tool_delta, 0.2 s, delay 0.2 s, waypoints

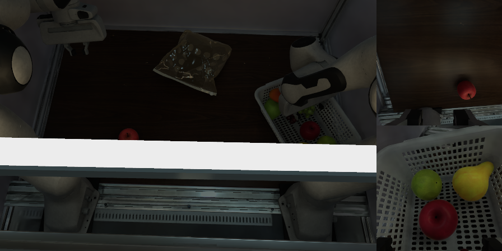R 444 1012 570, 32 89 -33, -92 20 -34, 77. L -338 877 708, 11 88 -46, 99 -12 1, 27. Camera 1150, 2 89 45, 100 -2 0

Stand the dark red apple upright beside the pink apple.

R492499505499499497501 L500499499500501500501
